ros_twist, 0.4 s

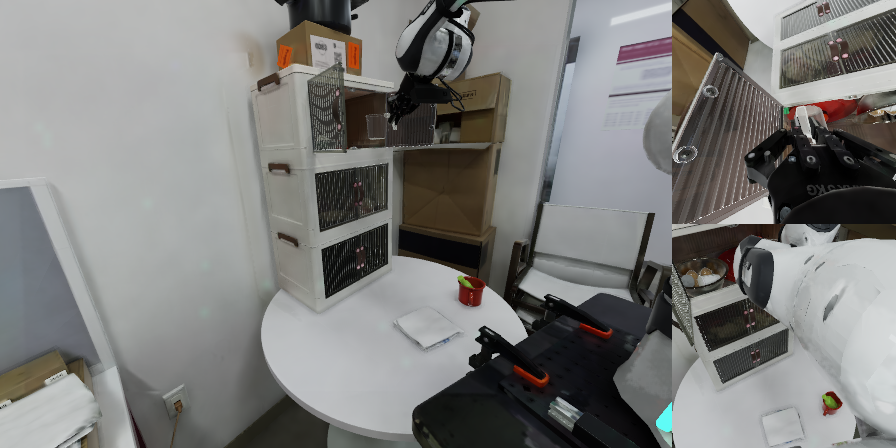R 752 -151 670, 73 -6 -68, 9 100 0, 21. Camera -5 477 594, 86 -42 -30, -46 -89 -6

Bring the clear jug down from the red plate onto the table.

twist: {linear: {x: -0.089, y: 0.009, z: -0.073}, angular: {x: 0.00, y: 0.10, z: 0.12}}
gripper: {position: 0.000}
